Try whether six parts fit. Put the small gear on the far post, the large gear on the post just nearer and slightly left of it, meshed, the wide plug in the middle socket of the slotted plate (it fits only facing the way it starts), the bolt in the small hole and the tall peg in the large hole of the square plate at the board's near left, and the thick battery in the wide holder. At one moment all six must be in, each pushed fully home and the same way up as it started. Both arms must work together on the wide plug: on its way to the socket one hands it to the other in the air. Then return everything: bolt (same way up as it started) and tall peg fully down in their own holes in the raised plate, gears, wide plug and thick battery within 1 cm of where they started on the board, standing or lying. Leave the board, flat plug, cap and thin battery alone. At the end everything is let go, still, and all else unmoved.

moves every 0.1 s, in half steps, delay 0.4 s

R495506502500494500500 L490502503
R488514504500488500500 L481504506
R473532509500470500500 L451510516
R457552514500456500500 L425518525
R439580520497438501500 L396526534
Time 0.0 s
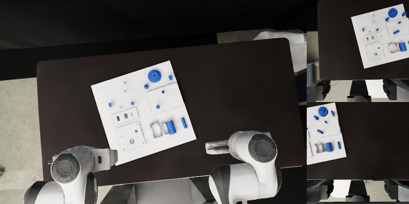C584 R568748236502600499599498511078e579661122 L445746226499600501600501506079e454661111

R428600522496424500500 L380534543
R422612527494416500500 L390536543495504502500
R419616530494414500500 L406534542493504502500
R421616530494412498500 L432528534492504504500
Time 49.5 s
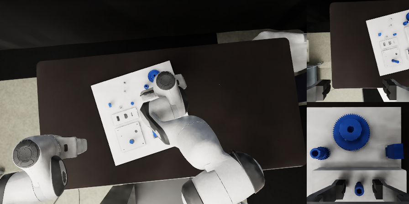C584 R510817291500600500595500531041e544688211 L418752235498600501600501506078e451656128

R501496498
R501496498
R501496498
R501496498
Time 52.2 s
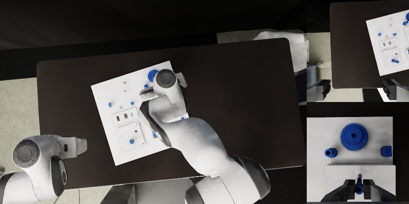C584 R510808291499600499595501530012e545683208 L418752235498600501600501506078e451656128

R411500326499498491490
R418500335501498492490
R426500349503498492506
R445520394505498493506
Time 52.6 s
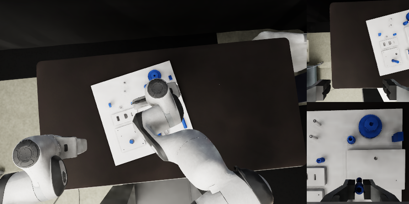C584 R500803277500600496596502529012e544677200 L418752235498600501600501506078e451656128

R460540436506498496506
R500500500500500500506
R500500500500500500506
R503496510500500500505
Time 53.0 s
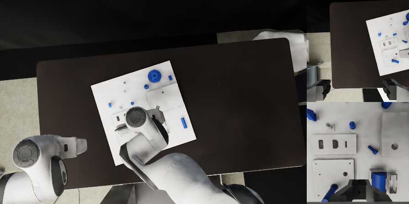C584 R486803250503600492596499530000e540672191 L418752235498600501600501506078e451656128

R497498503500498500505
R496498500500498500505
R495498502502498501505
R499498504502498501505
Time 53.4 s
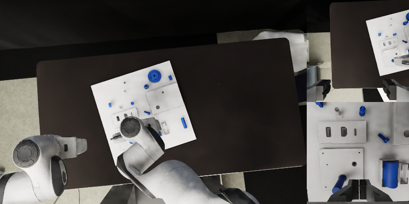C584 R483804244504600491596499529001e539672188 L418752235498600501600501506078e451656128

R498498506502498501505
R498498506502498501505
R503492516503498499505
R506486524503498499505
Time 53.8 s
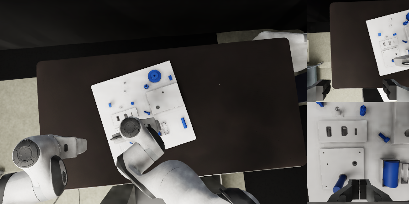C584 R483804244504600491596499529001e539672188 L418752235498600501600501506078e451656128

R508484537503490499518
R511484545502480501518
R514488554504458501509
R516494561505438504500
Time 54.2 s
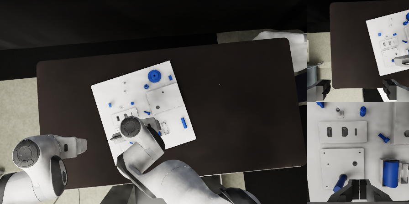C584 R483804244503600491596499529001e540671189 L418752235498600501600501506078e451656128

R516500566505426504500
R517504570505420504500
R514510571507418505500
R510516570507418505500
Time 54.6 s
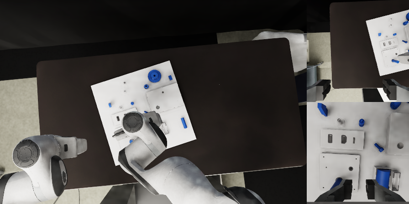C584 R485801250503600493592500540021e542671190 L418752235498600501600501506078e451656128

R504530563507424505500
R499542559507432505500
R495566547505454504500
R491584537503472503500
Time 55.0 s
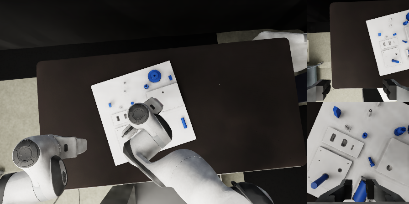C584 R489799259502600497569501573020e545671193 L418752235498600501600501506078e451656128

R488584526502486501500
R484578520502492501500
R484560515502494501500
R486546516
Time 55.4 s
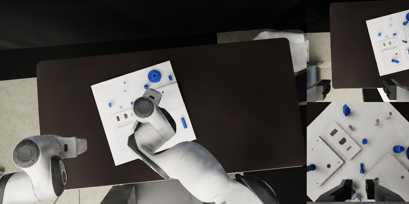C584 R492801266500600499544501590020e547673197 L418752235498600501600501506078e451656128

R488532515
R488524515
R491522514
R491522514
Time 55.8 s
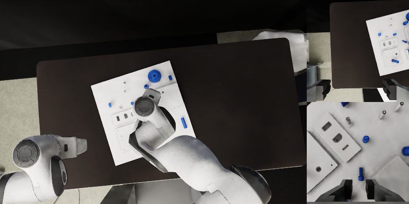C584 R492809267500600499541501591020e545678202 L418752235498600501600501506078e451656128

R491522512
R491522512
R491522512
R493518508
R495512507
